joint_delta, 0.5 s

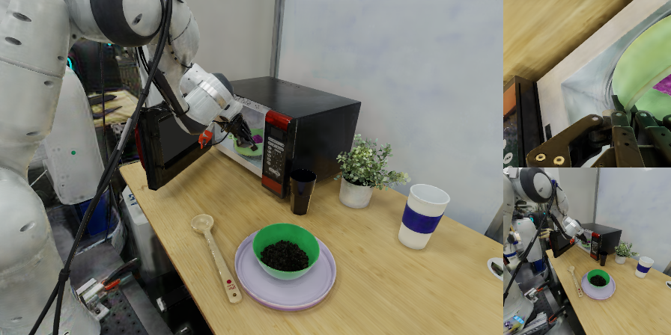R joints 6 28 15 -109 -72 148 124, 689 194 124, 55 -23 -80, 67 70 26, 7. Camera 58 -473 572, 59 63 -50, 73 -68 1

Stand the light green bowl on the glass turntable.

R500572493587507498467496
